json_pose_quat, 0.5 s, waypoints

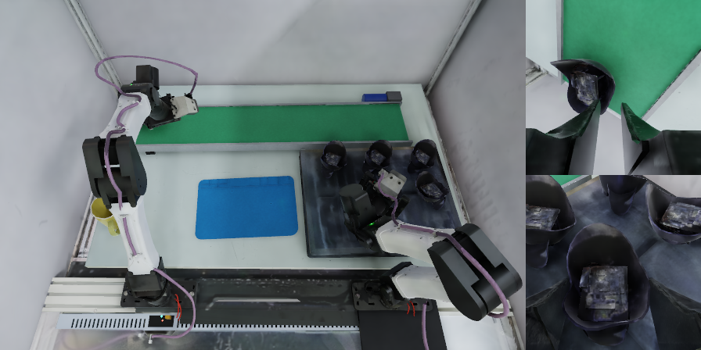R 271 -318 84, 72 -65 -22, -67 -75 4, 76. L 512 370 113, 45 0 -89, -86 -28 -44, 20. Camera -173 9 950, 50 2 -86, 1 -100 -2
{"right": {"position": [0.271, -0.318, 0.084], "rotation": [0.235, 0.735, -0.268, 0.577], "gripper": 0.076}, "left": {"position": [0.512, 0.370, 0.113], "rotation": [0.139, -0.778, 0.583, -0.188], "gripper": 0.020}}

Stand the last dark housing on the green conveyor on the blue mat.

{"right": {"position": [0.271, -0.316, 0.087], "rotation": [0.233, 0.737, -0.265, 0.576], "gripper": 0.085}, "left": {"position": [0.513, 0.370, 0.111], "rotation": [0.139, -0.778, 0.583, -0.186]}}
